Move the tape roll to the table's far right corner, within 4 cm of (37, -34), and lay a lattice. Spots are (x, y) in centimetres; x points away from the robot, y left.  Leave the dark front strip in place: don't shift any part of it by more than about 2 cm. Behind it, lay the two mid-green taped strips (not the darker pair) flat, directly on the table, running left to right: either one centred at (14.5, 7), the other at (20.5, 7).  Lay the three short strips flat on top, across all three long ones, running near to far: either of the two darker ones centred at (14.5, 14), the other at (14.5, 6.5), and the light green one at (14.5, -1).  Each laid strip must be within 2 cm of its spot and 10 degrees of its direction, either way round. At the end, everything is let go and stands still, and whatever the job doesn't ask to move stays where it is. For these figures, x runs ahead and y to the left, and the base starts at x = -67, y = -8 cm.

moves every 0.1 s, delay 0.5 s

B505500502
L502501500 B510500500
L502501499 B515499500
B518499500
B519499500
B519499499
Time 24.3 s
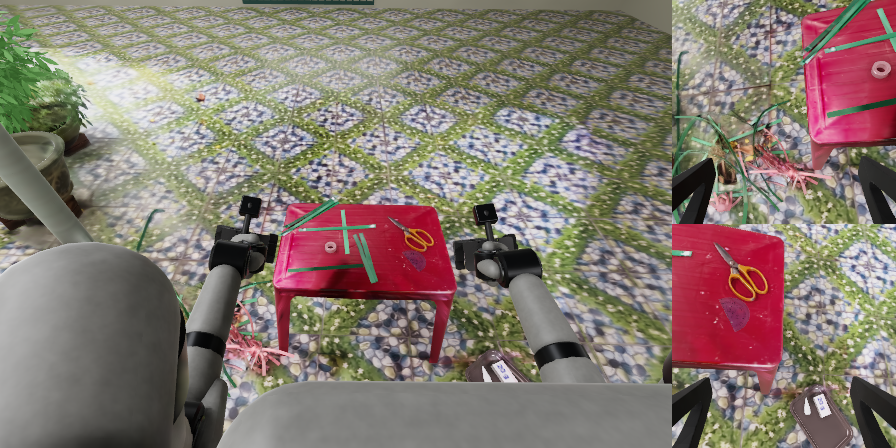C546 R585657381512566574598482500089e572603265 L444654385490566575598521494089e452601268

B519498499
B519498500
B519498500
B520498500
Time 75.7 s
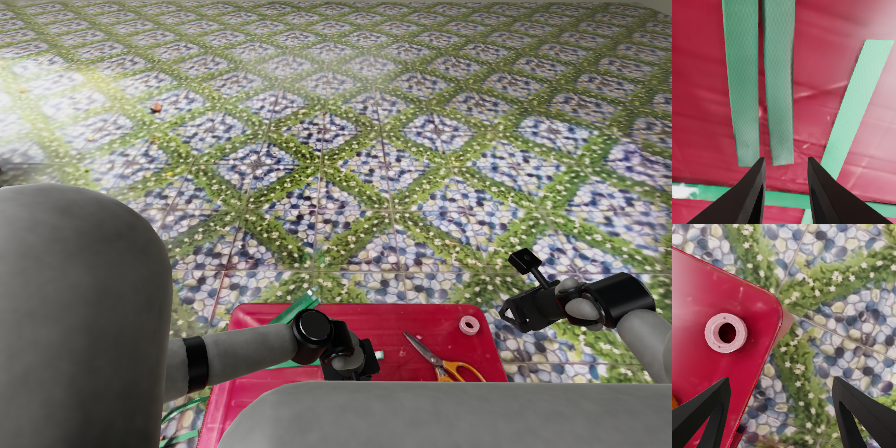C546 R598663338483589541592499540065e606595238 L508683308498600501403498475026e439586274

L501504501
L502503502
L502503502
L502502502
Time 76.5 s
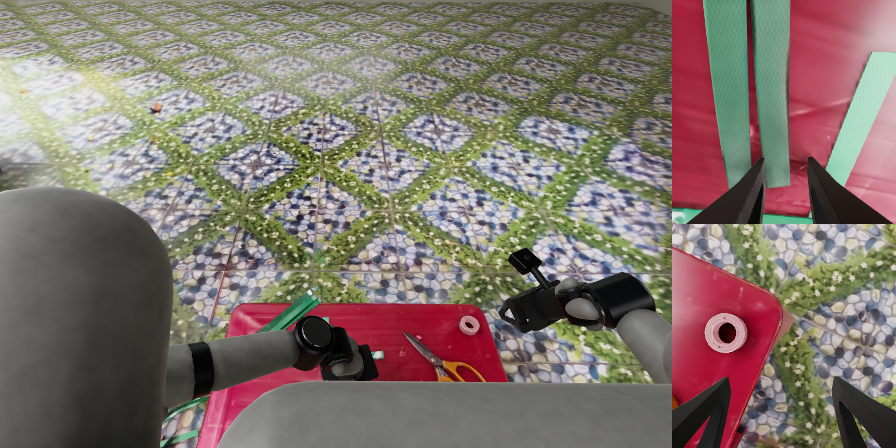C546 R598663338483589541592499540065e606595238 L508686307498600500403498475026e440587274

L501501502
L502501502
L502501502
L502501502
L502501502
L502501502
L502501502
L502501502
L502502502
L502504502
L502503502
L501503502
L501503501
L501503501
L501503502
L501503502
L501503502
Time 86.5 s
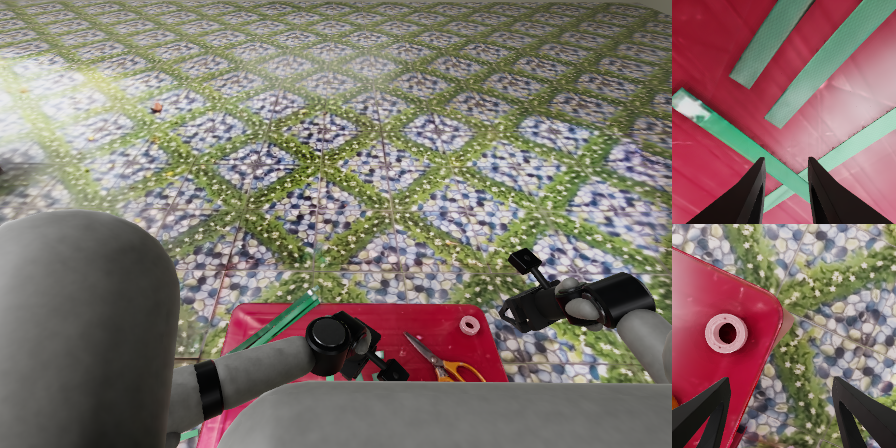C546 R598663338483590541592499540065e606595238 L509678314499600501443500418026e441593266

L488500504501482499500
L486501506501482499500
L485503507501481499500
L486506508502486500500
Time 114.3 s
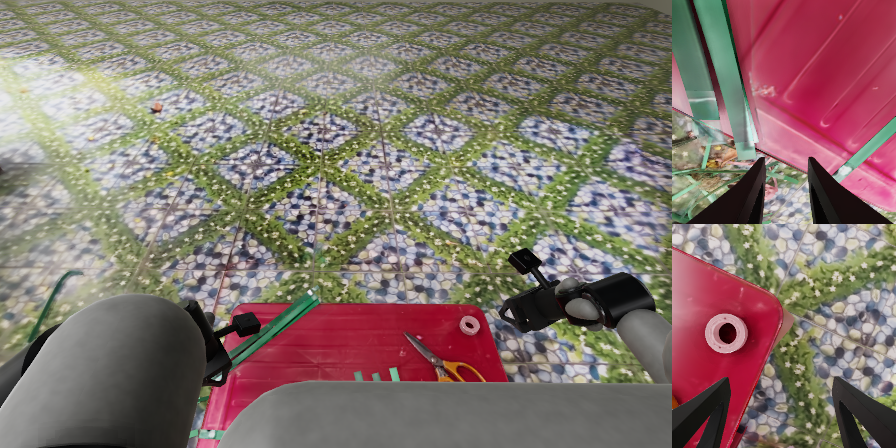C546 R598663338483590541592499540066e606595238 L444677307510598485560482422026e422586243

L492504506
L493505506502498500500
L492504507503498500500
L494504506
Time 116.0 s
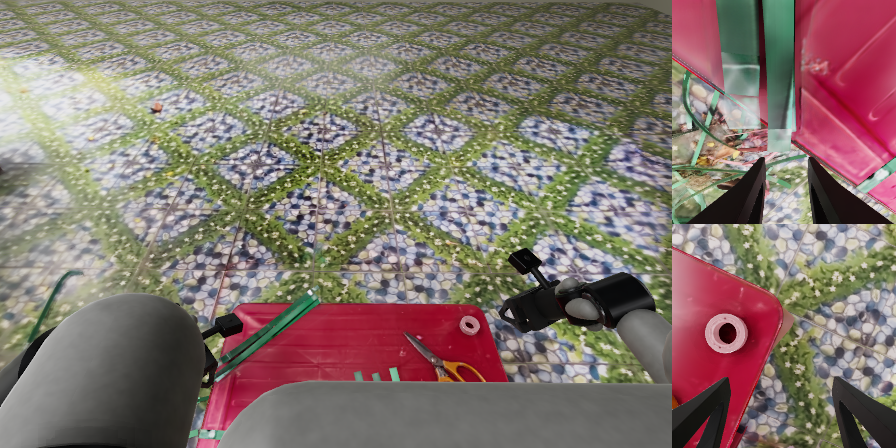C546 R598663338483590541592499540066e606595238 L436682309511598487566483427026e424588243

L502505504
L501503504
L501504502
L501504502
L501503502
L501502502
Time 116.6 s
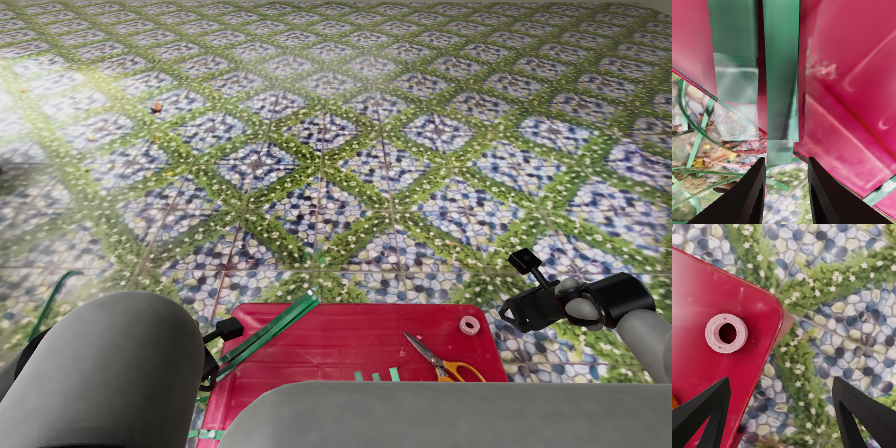C546 R598663338483590541592499540066e606595238 L436685309512598486567482428026e425590244

hold
L500501501500500501495
L500501501500500500495
L501500502500500500495
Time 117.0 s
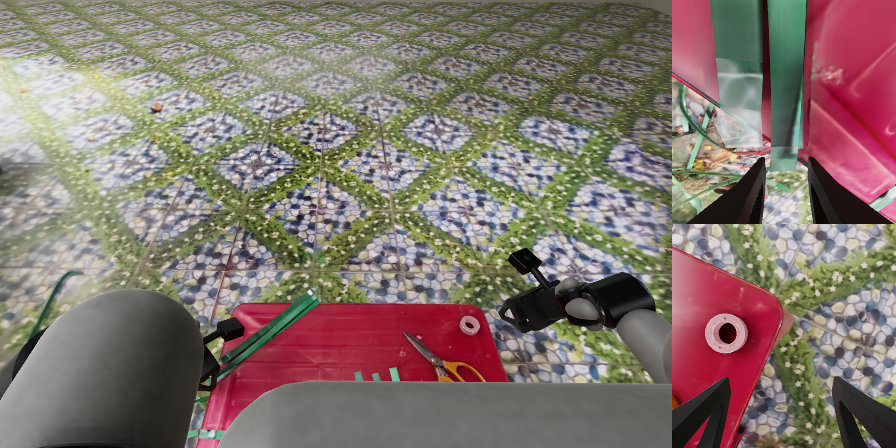C546 R598663338483590541592499540066e606595238 L436686309512598486567482428026e425590244

L500501501500500500495
L500501501500500500495
L499501502500500501495
L499501502500500501495
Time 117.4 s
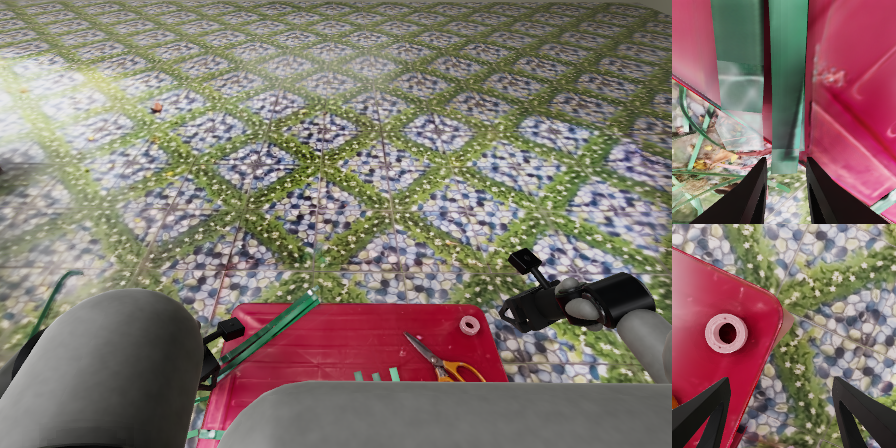C546 R598663338483590541592499540066e606595238 L437687309512598486567482428022e426591244

L498501502501501501495
L498501503501501501495
L498501503501501501495
L497500503501501501495
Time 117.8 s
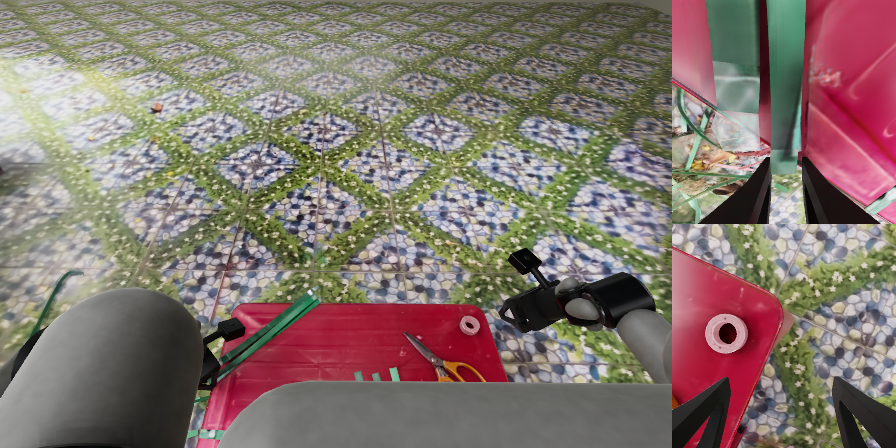C546 R598663338483590541592499540066e606595238 L437687308512598486567481428017e426590244

L497500503501501501495
L498501502501501501495
L497498503501501501508
L498495503
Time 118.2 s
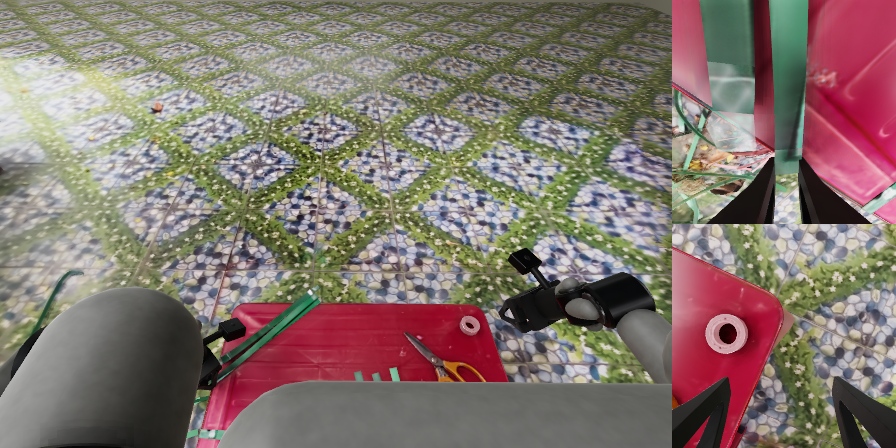C546 R598663338483590541592499540066e606595238 L437686308513598485567480428013e426590244

L498488503
L498483502
L497481499
L499482496
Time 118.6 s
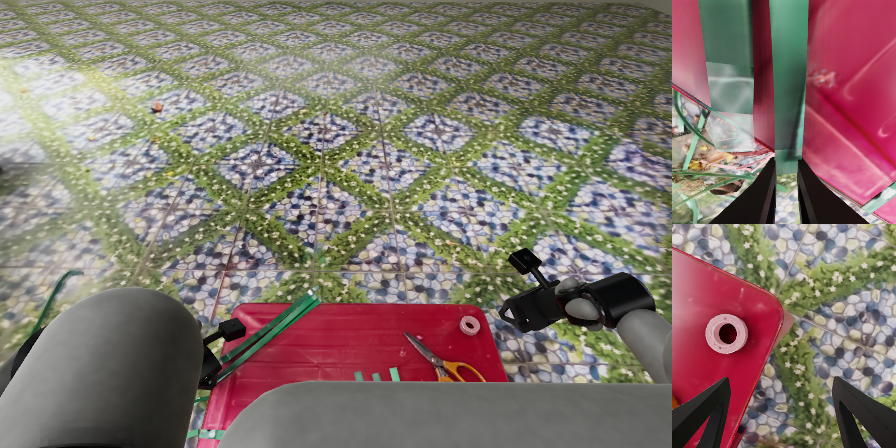C546 R598663338483590541592499540066e606595238 L437686308513598485567480428013e425590244

L501490495
L501497496
L502501495
L502501496
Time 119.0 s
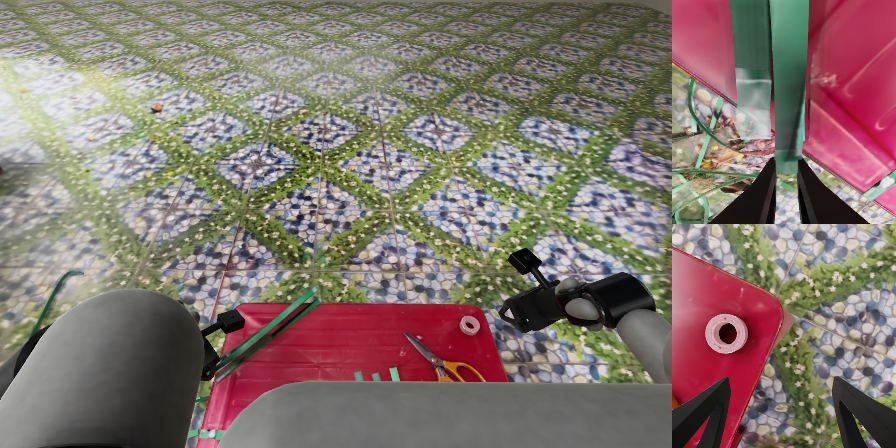C546 R598663338483590541592499540066e606595238 L436680311511599488566484427013e423588244

L503501496
L503501496
L502500498
hold
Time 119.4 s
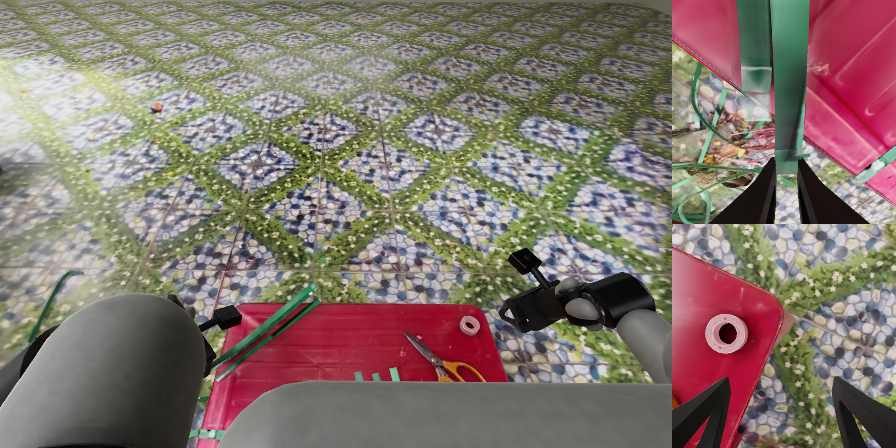C546 R598663338483590541592499540066e606595238 L436677311510599488566484427013e422586243

hold
hold
hold
L500501498502507501500
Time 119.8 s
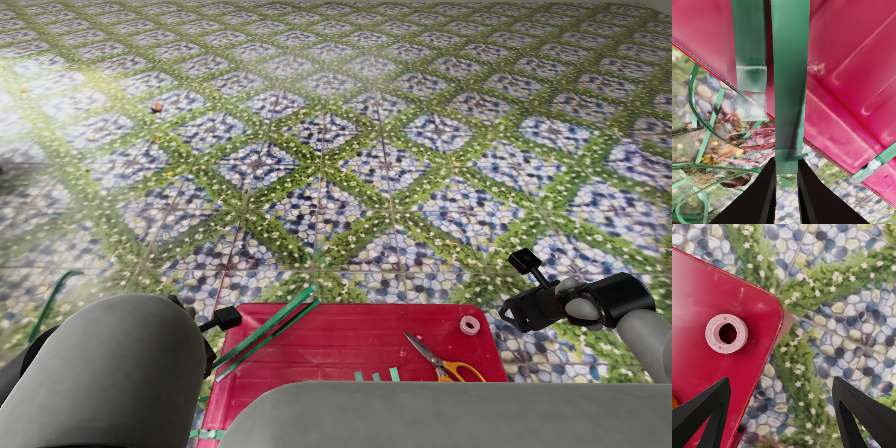C546 R598663338483590541592499540066e606595238 L437677310511599487566483427013e422586243

L501501495503515503500
L500502493504519503500
L498502494504519504500
L498502494504519504500
L498501496505520503500
L500502495505520502500
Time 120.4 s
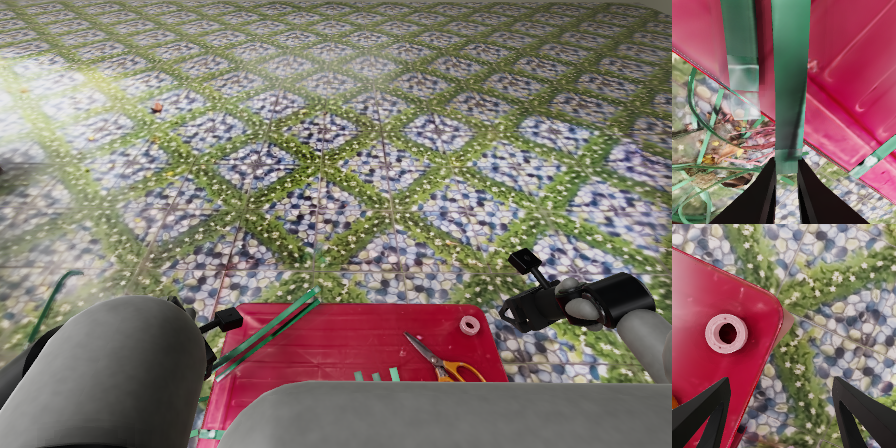C546 R598663338483590541592499540066e606595238 L437677309510599487562483423013e421585243

L498503494505519503500
L497502497506519503500
L498503497506519502500
L499510497505517501500
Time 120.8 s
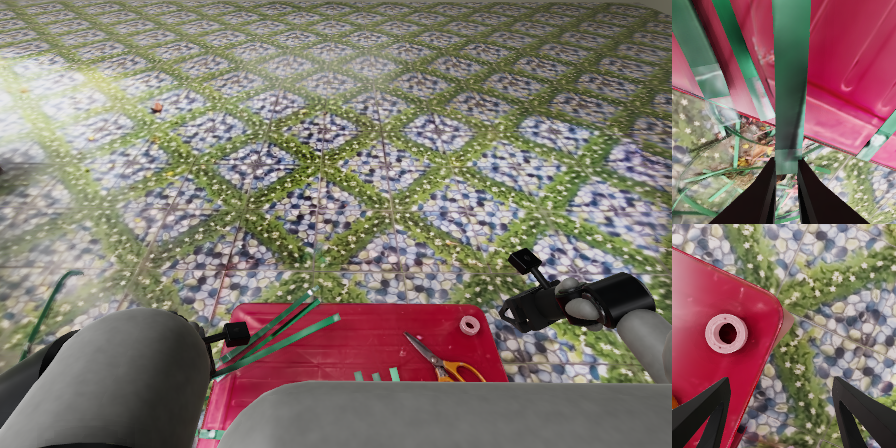C546 R598663338483590541592499540066e606595238 L438676306504599490536489408013e417578241

L499517497505515501500
L498522498503508501500
L501523497
L503515501
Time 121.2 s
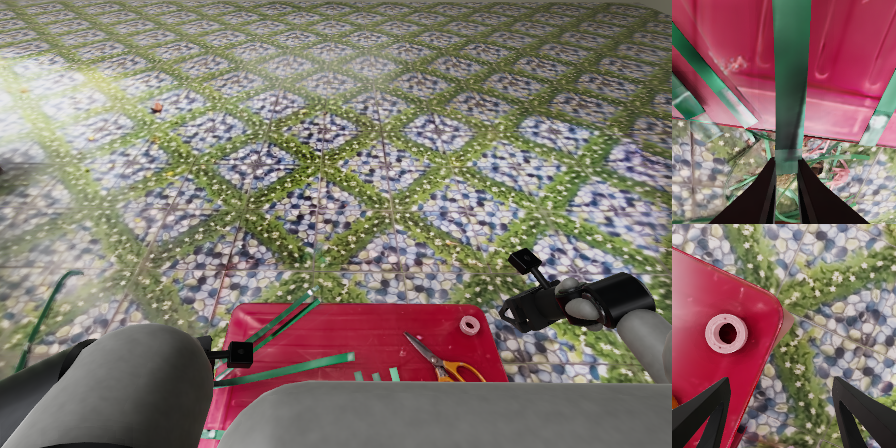C546 R598663338483590541592499540066e606595238 L438677304500600495511495401013e414574241

L501505505
L499501505
L499501502500500500514
L499502501500500500514
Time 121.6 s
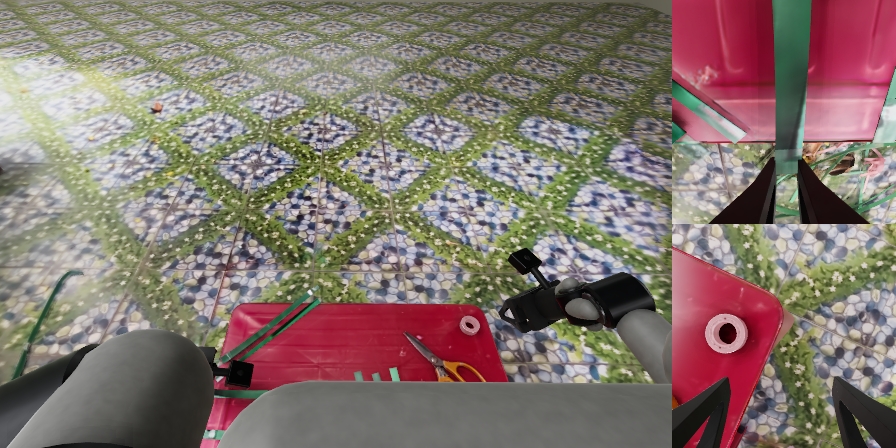C546 R598663338483590541592499540066e606595238 L438684302498600499497499400013e414574240

L499502501501500500509
L500502501
hold
hold
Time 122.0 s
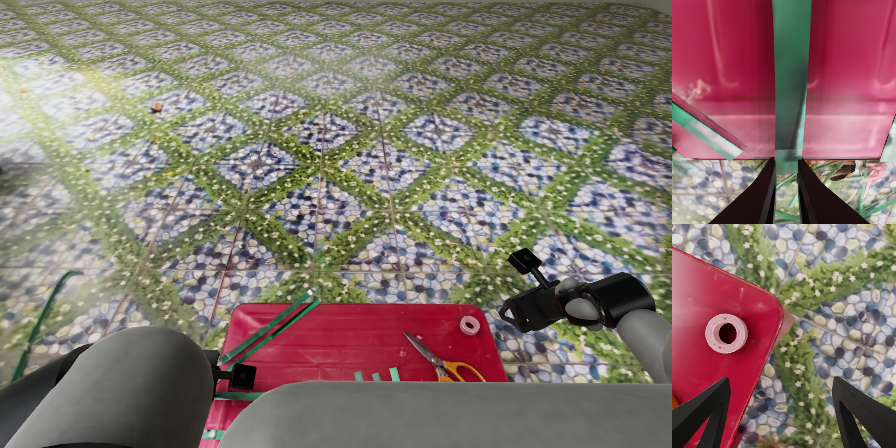C546 R598663338483590541592499540066e606595238 L438685303499600499498499400017e416577239

L499488501
L500474501
L499480502
L497495499e495489508
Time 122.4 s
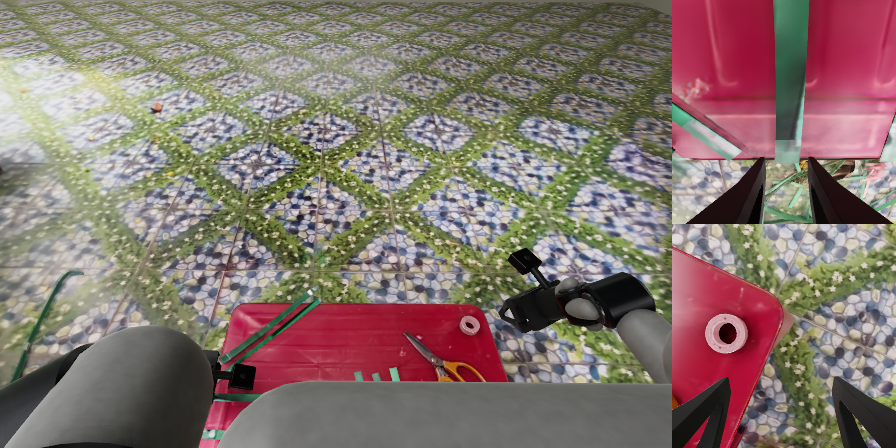C546 R598663338483590541592499540066e606595238 L438685303499600499498499400026e415575239

L499503496e499497504
L498501499
L496499505
L497499504
L499500502
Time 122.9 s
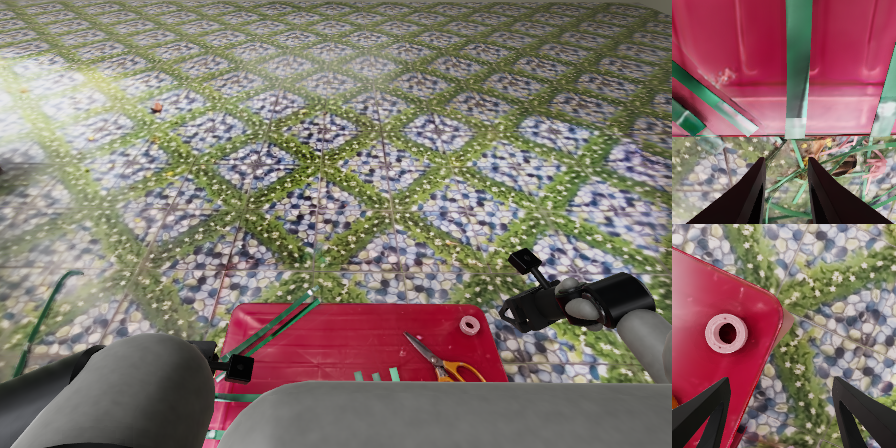C546 R598663338483590541592499540066e606595238 L439678303500600500497500400026e412570242

hold
hold
hold
L515501498500507500500
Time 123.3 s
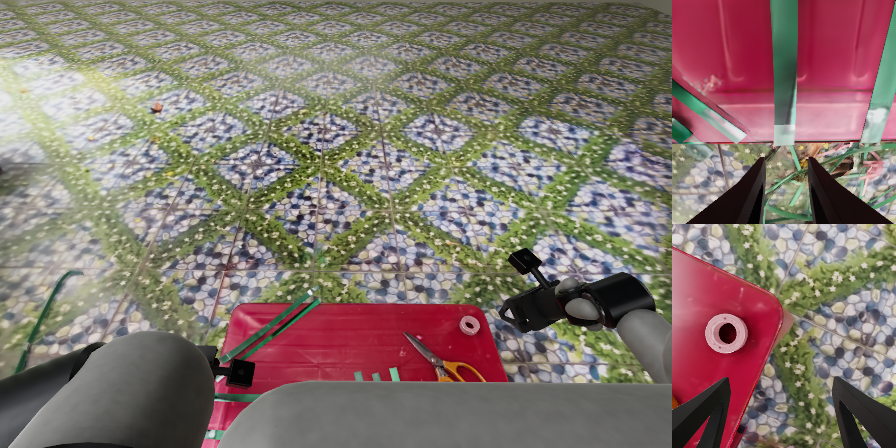C546 R598663338483590541592499540066e606595238 L439679302500600499497499400026e412569242

L530501496500513500500
L533501494499512499500
L535501493498512498500
L535500494499514499500
L534500495499512498500
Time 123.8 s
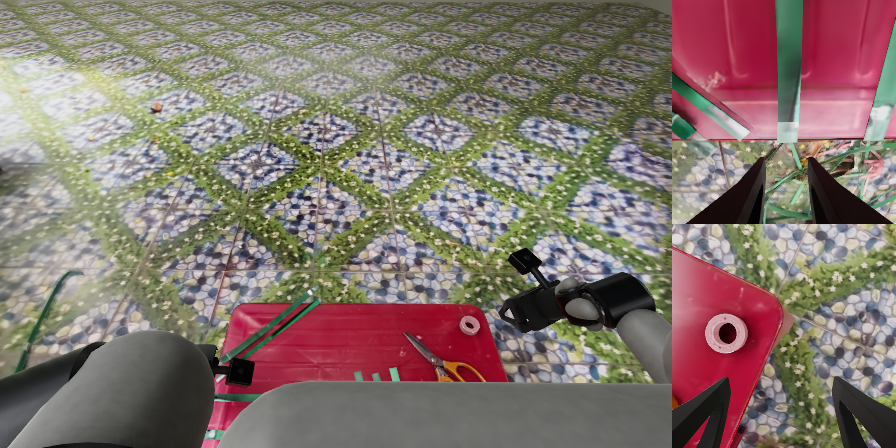C546 R598663338483590541592499540066e606595238 L439678303498600501494501400026e413570242

L533501494499512499500
L534500495499514500500e508513502
L534499495499512498500e507510504
L532498499500512499500
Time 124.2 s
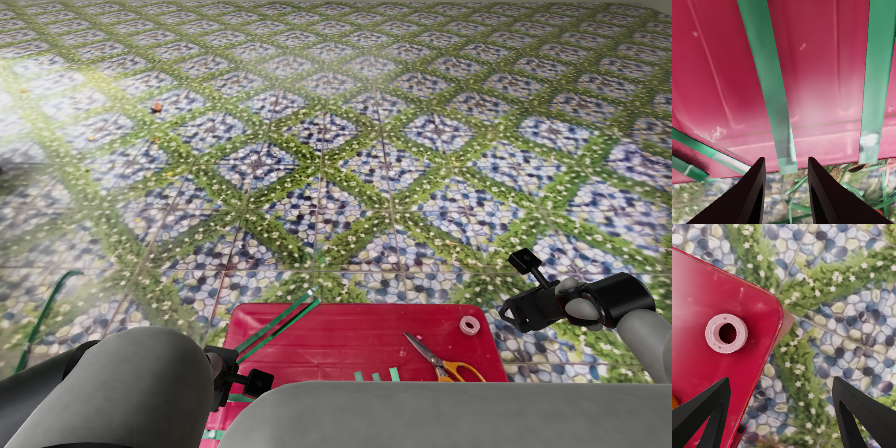C546 R598663338483590541592499540066e606595238 L451678301498600501476500403026e414574240

L533498500500514501500
L534500494499511499500
L533500494499511499500
L534500495499514500500e510512507
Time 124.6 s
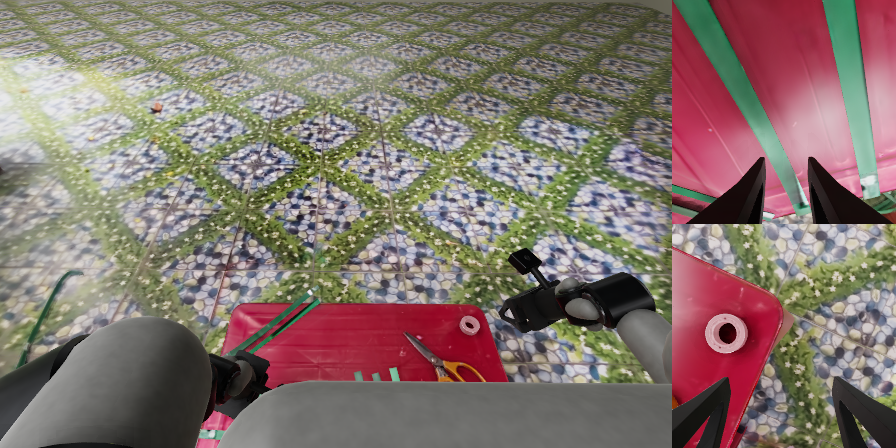C546 R598663338483590541592499540066e606595238 L464679297500600499460499408026e417579239

L532500495499512499500e509510509
L528500498500512500500
L529500500501514502500
L532501494499512500500
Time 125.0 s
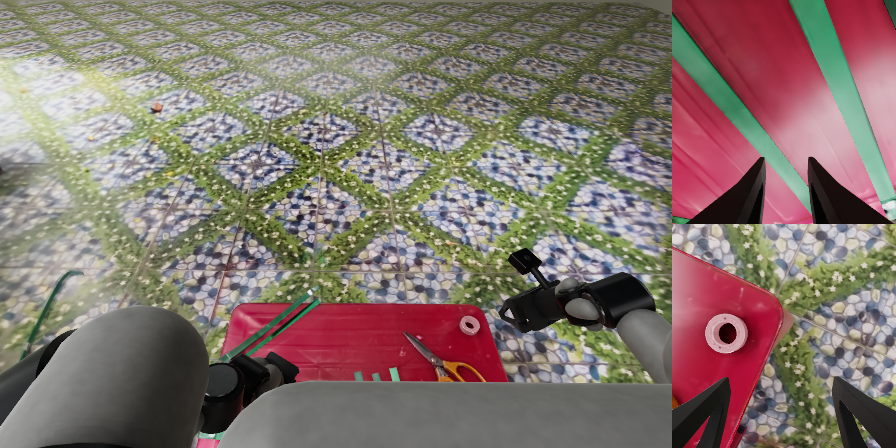C546 R598663338483590541592499540066e606595238 L475678297498600501445500416026e421584240

L531501494499512500500
L531500496500514501500e514513512
L530500496499512500500e512511512
L529499498500512500500
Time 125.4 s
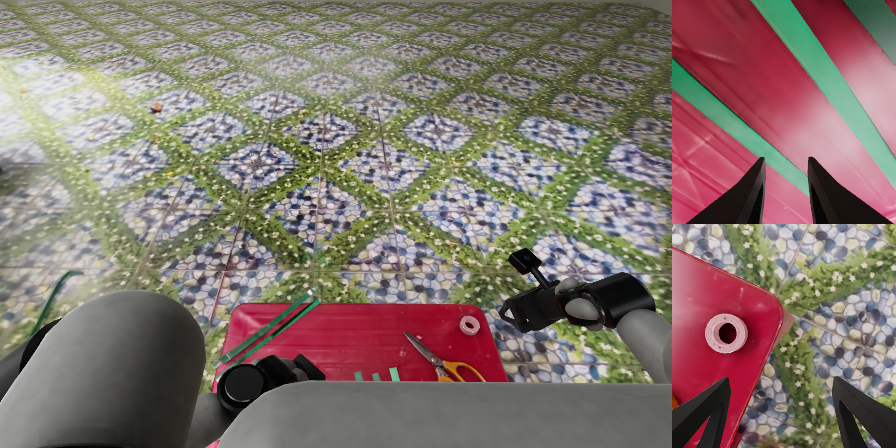C546 R598663338483590541592499540066e606595238 L488677295499600501430500428026e425587242

L530500500501514502500
L531500495499512500500
L531500495499512500500
L531500498500514501500
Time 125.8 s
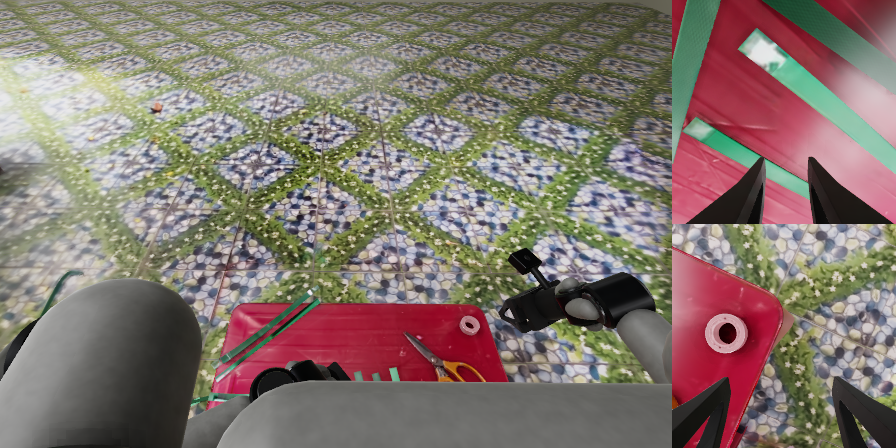C546 R598663338483590541592499540066e606595238 L500677292501600500420500440026e430592244

L530500496500512501500
L532499497501512500500
L531501497501514501500e520508518
L530500495500513501500e519507519
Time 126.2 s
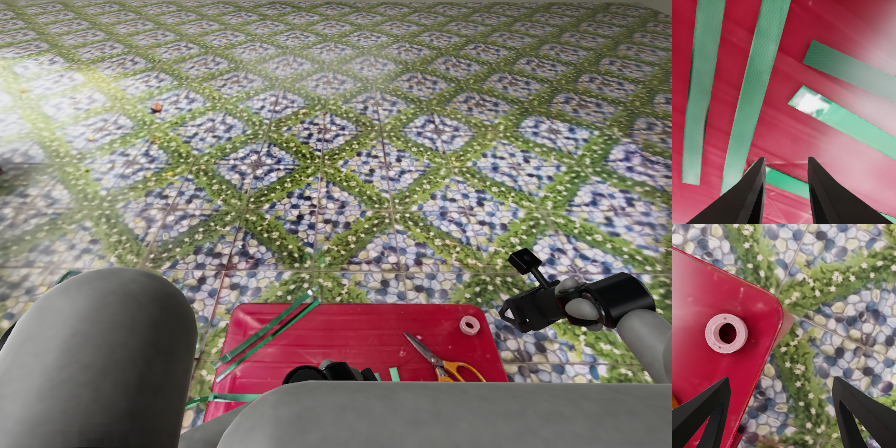C546 R598663338483590541592499540066e606595238 L512677291500600500410500456026e437597247

L523503500500508501500
L517507502500504501500
L514509498500504501500
L513507497500504501500
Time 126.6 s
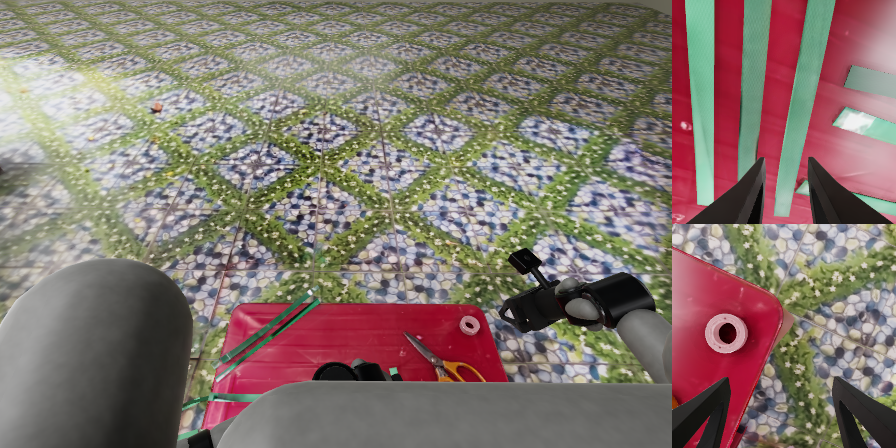C546 R598663338483590541592499540066e606595238 L525678288501600500404501473026e444601251

L512505496500503500500
L510504498
L509505497500503501500
L509505496500503501500e507501507
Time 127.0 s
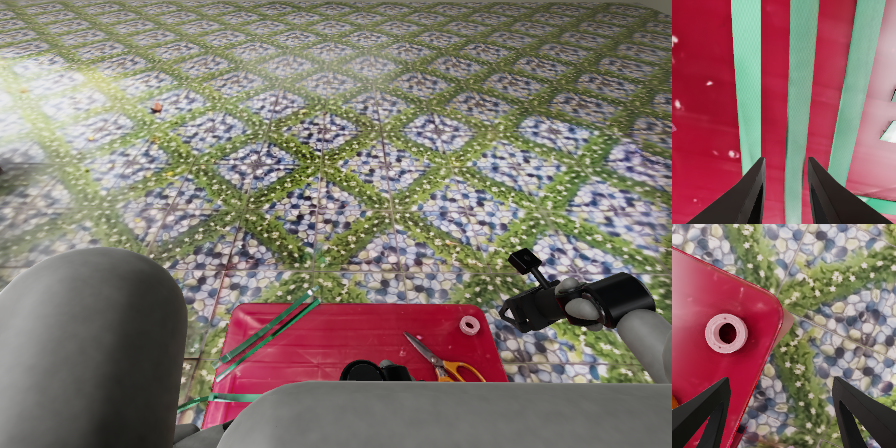C546 R598663338483590541592499540066e606595238 L532679288500600500402500480026e450603255

L510504496e506501507
L508503500501502500500
L506501503
L504501501
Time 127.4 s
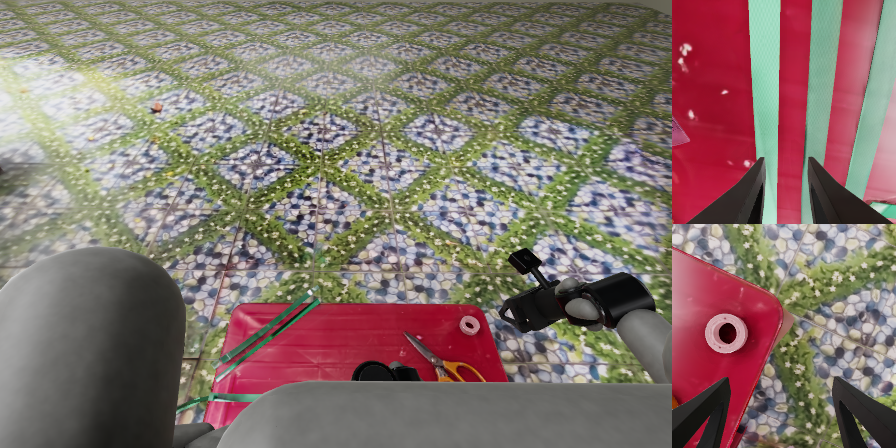C546 R598663338483590541592499540066e606595238 L535681288499600500402499483026e453604256

L502501499
L502501499
L502500500
L502500499
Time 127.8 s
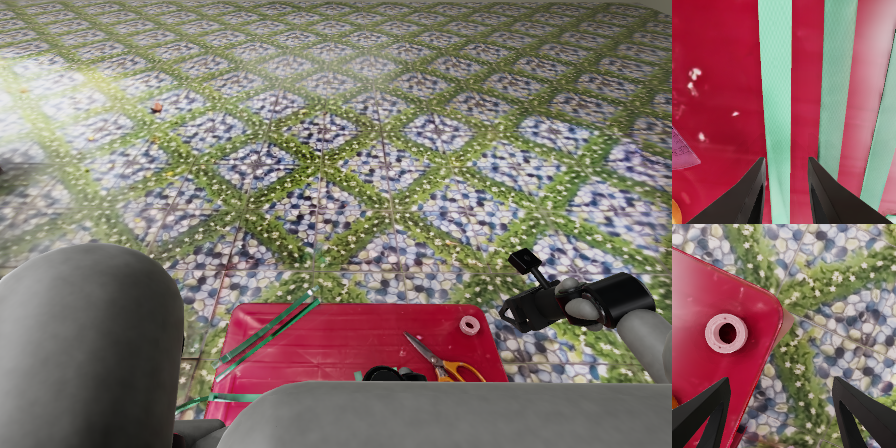C546 R598663338483590541592499540066e606595238 L537682287499600500401499486026e455604258

L502500500
L502501500
hold
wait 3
L500506500
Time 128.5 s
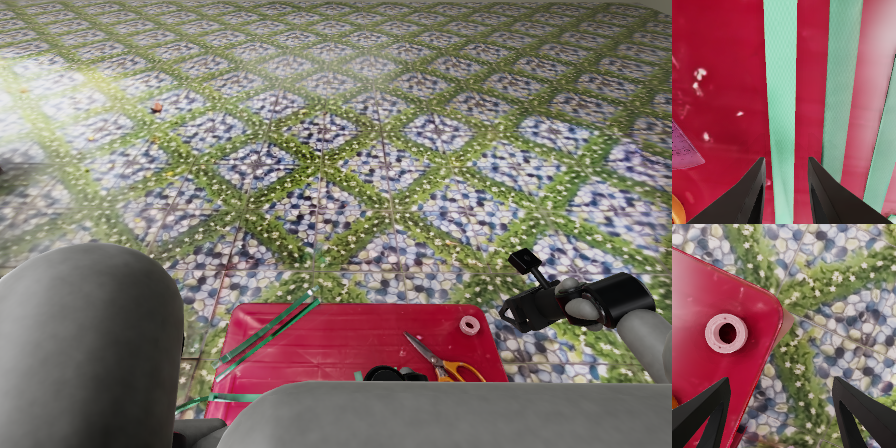C546 R598663338483590541592499540066e606595238 L538682287499600500401499486026e455604258

L501511500
L501510500
L501507500
L501505501
L500505500
L500504500
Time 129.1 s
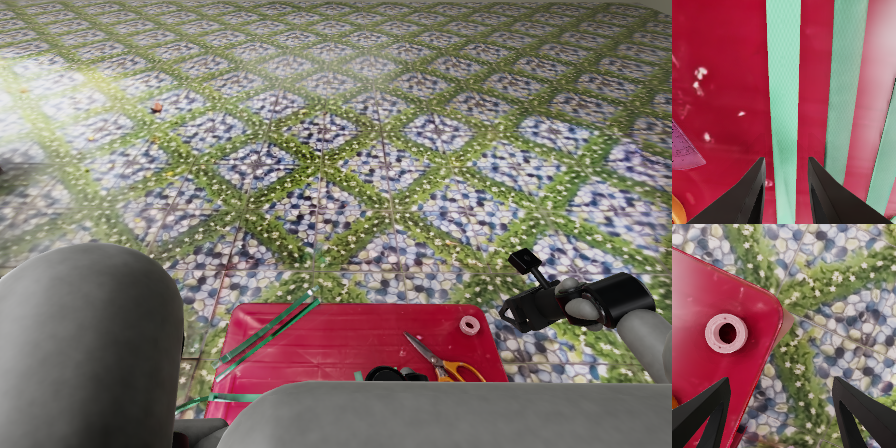C546 R598663338483590541592499540066e606595238 L538684287499600500401499486026e456605258

L500504500
L500504500
L500504500
L500503500499499499495
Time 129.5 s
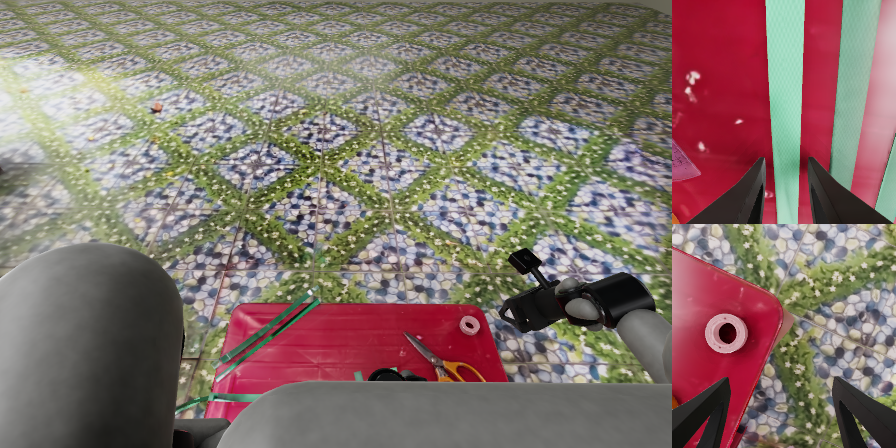C546 R598663338483590541592499540066e606595238 L538686287499600501401499486026e457605258

L500504500499499500495
L499504500500499500492
L497503500500499501492
L497503499499500501492
L498502500499500501494
L498502501500500500494
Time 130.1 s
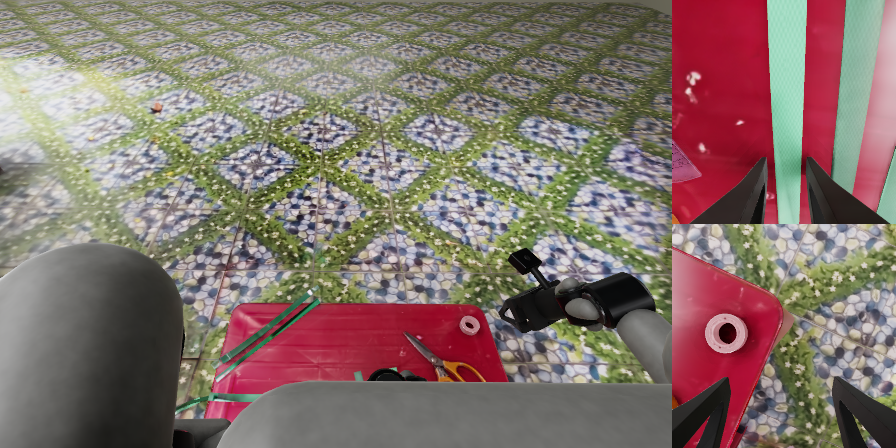C546 R598663338483590541592499540066e606595238 L539686287500600501401500486021e457605258

L498502501500500500495
L498502500500499501495
L498499501500500501506
L500496500
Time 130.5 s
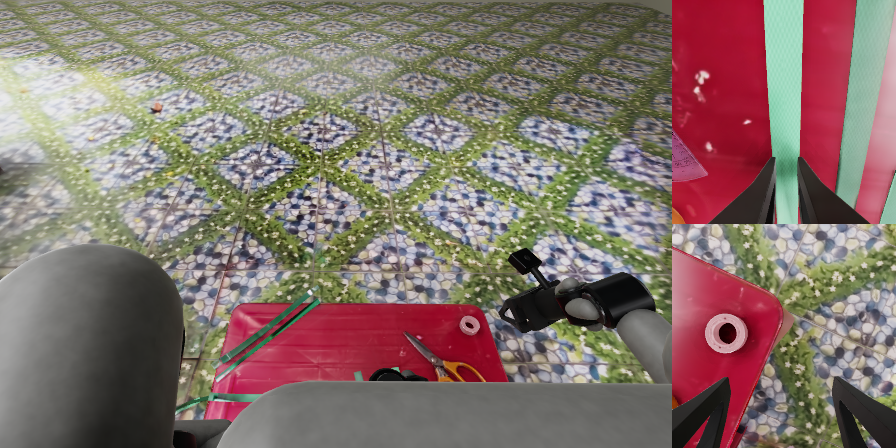C546 R598663338483590541592499540066e606595238 L539686287500600501401500486012e458605258

L499489500
L500483499
L502479499
L502479499e491494509
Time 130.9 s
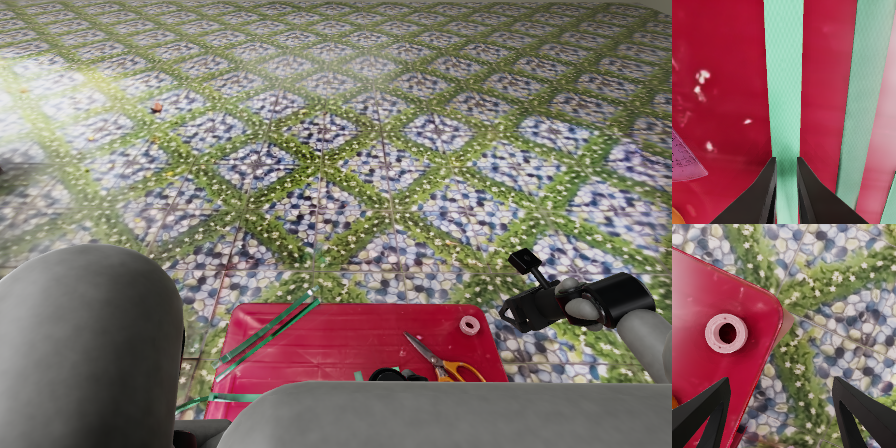C546 R598663338483590541592499540066e606595238 L539686287500600501401500486012e457605258

L502487498e494495508
L501495500
L501498499
L501498499
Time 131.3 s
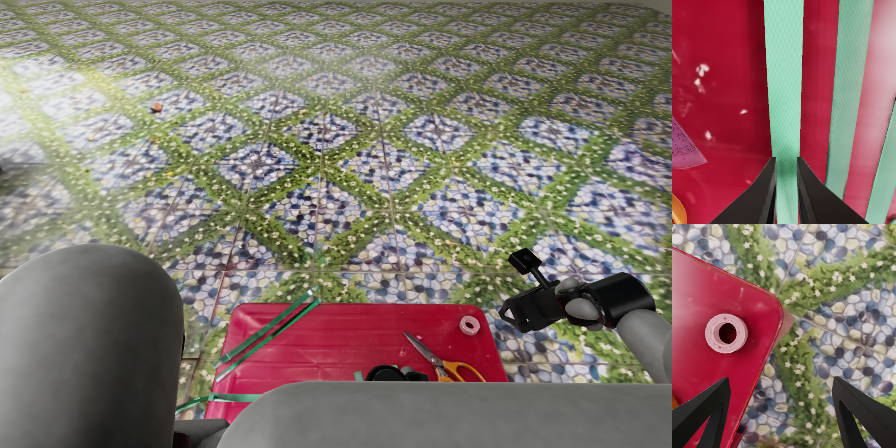C546 R598663338483590541592499540066e606595238 L539681287499600500401499486012e456604258

L501498499
L501498499
L502499499
L501500498
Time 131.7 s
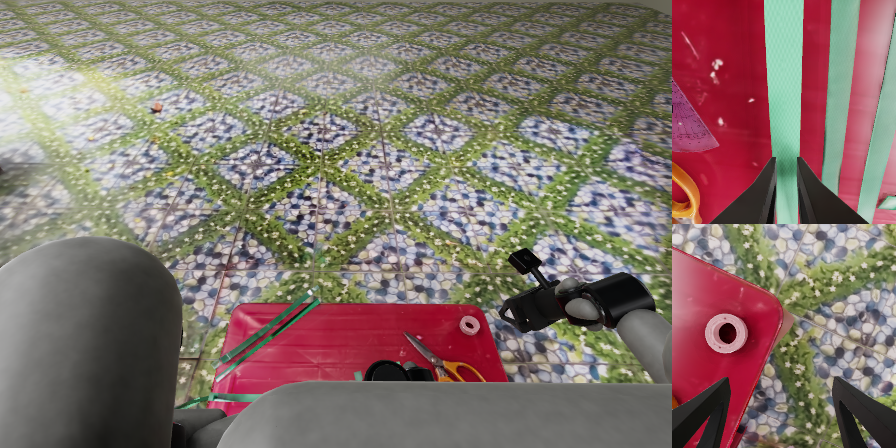C546 R598663338483590541592499540066e606595238 L539678287499600500401499486012e454603260

hold
L486500499500501499500
L470500500500503500500
L460503500500505501500
L475503500500503500500
L477502502501503499500
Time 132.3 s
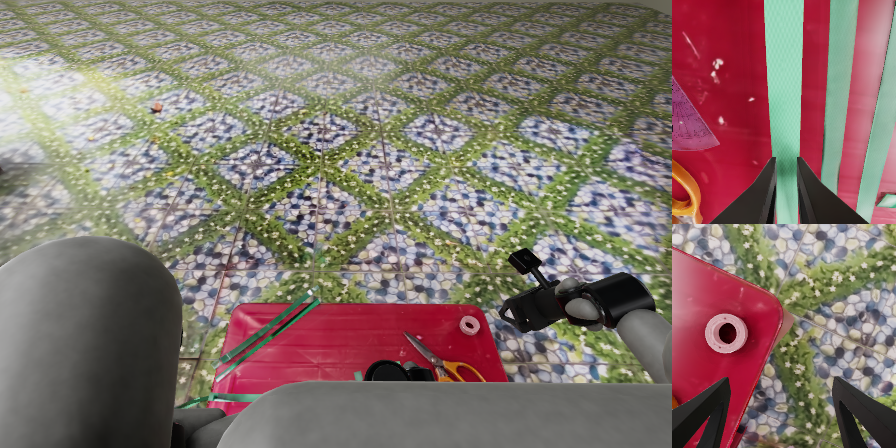C546 R598663338483590541592499540066e606595238 L539678287500600500401500486012e452602260

L473500502501504498500
L463500502500504499500
L473503502
L476502502501503499500e484484504
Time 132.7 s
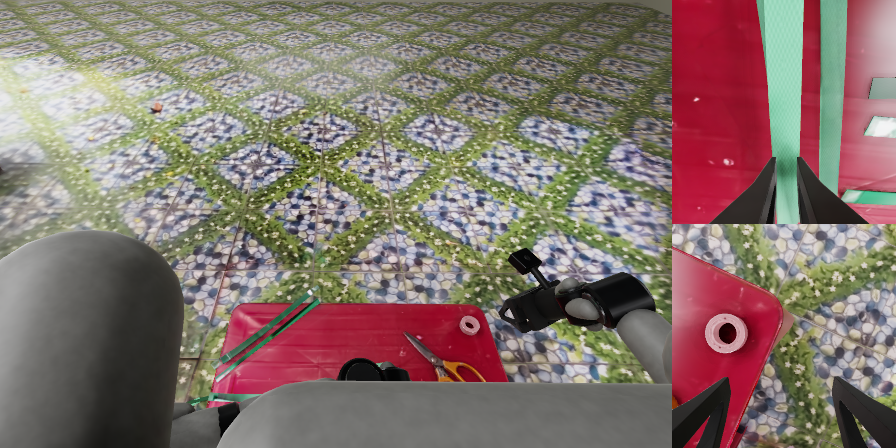C546 R598663338483590541592499540066e606595238 L526678286497600500401497490012e444598260

L474500501501505498500
L462500500500505500500
L474502500
L481508500500503499500
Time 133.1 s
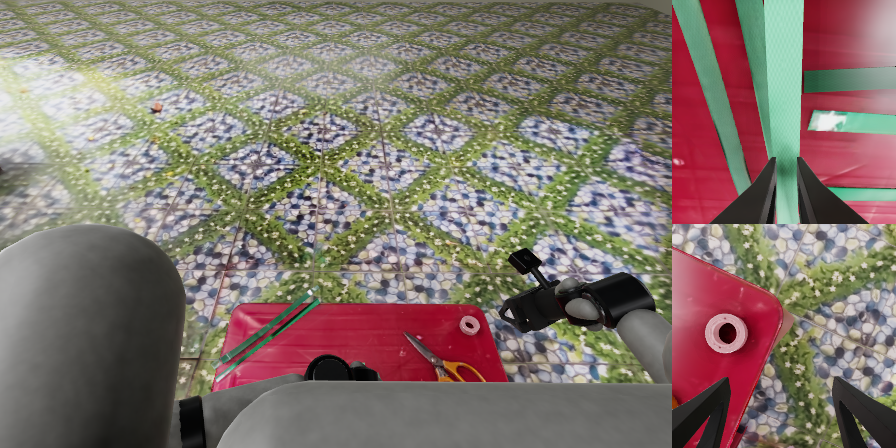C546 R598663338483590541592499540066e606595238 L514678286497600500400497494012e436591261

L483513500500503498500
L480514502
L486517503
L498517503
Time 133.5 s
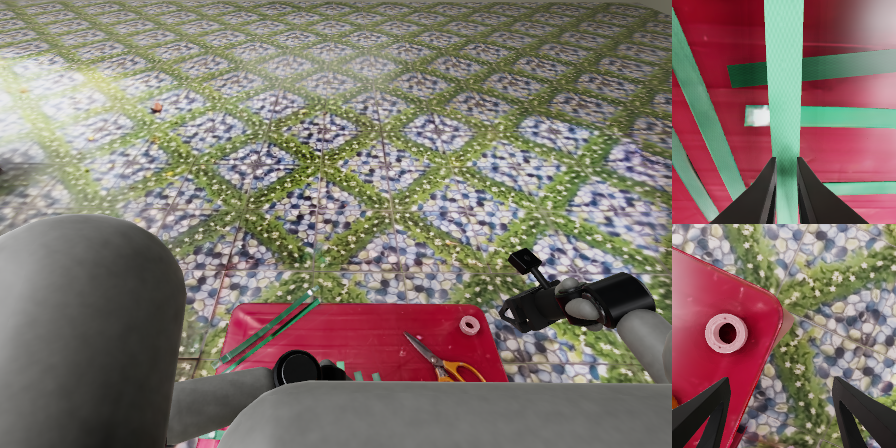C546 R598663338483590541592499540066e606595238 L504677287497600500400497499012e430585262

L502513502
L505506500
L504503500
L503503500500501498515
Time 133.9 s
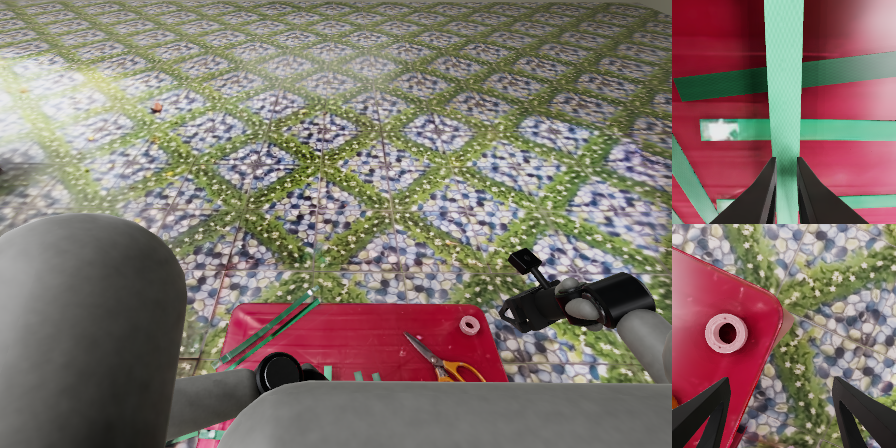C546 R598663338483590541592499540066e606595238 L497682286498600500400498501012e428582261

L503503500500501498515
L502503501500501499509
L501503501
L502502500
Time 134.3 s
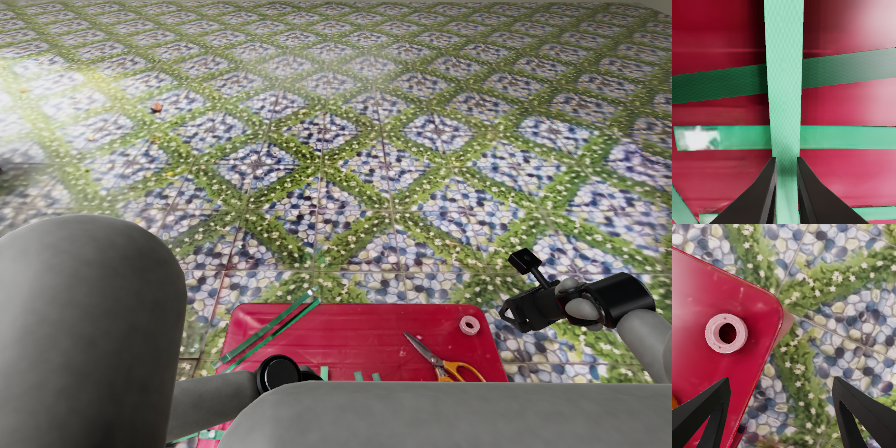C546 R598663338483590541592499540066e606595238 L497684287498600500400498501012e428583261

hold
L500490500
L500478500
L500482500
